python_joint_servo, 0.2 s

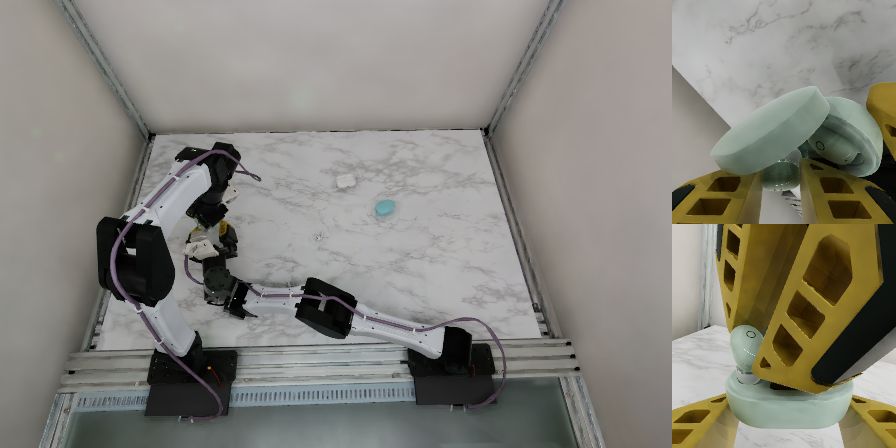R joints 74 176 141 53 63 -29, 336 286 96, 98 16 14, 13 -97 20, 57. L joints -12 104 86 -75 -27 21, 333 307 132, 6 45 -89, -56 -72 -40, 20. Camera -147 -17 938, 50 -2 -87, -3 -100 1
right.servo_j([1.294, 3.077, 2.468, 0.927, 1.092, -0.498])
right.gripper.move(0.057)
left.servo_j([-0.216, 1.819, 1.498, -1.302, -0.476, 0.364])
left.gripper.move(0.020)

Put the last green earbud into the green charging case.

right.servo_j([1.296, 3.079, 2.469, 0.937, 1.088, -0.494])
right.gripper.move(0.016)
left.servo_j([-0.222, 1.819, 1.470, -1.282, -0.485, 0.373])
left.gripper.move(0.015)
